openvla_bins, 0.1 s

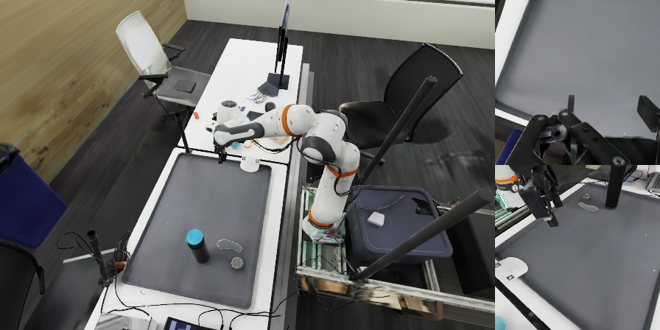R -156 -39 1311, -21 66 72, 36 74 -57, 75. Camera 1258, 1 -60 -80

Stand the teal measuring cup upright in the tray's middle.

128 123 135 128 132 130 217
